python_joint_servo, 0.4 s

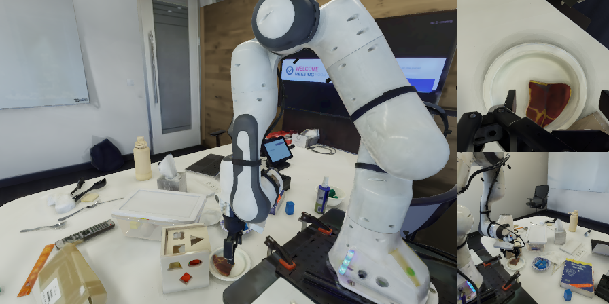R joints 25 35 -2 -155 3 187 -10, 317 124 80, -5 -4 -100, -48 88 -1, 87. Camera -99 561 659, 68 -64 -34, -67 -74 3
arm.servo_j([0.428, 0.617, -0.030, -2.699, 0.060, 3.263, -0.174])
arm.gripper.move(0.087)

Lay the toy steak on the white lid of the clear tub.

arm.servo_j([0.443, 0.650, -0.040, -2.653, 0.077, 3.273, -0.174])
